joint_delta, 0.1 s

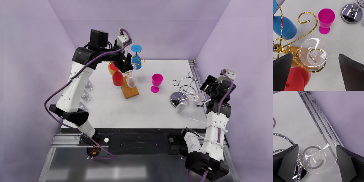R joints -27 49 51 -22 0 0, 274 -445 276, 84 -43 -34, -46 -89 0, 70. L joints -25 99 128 -62 30 17, 349 60 402, 45 -76 -48, -86 -51 1, 85. Camera -110 11 858, 51 0 -86, 0 -100 0

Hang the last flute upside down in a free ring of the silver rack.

R525497483497514520488 L500500500500500500499
